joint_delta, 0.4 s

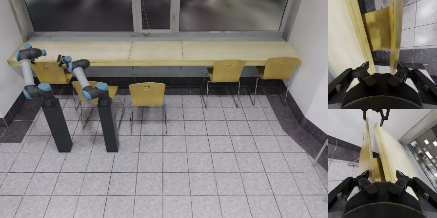R joints -148 -18 46 -178 -77 -54, 755 395 81, 59 64 -49, 75 -21 63, 85. L joints -160 -41 68 -140 -92 118, 762 714 90, 38 10 -92, -92 16 -36, 85. Camera -2283 -935 1819, 77 0 -64, 0 -100 0

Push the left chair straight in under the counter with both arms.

R490540430497480504499 L486534441517508488499
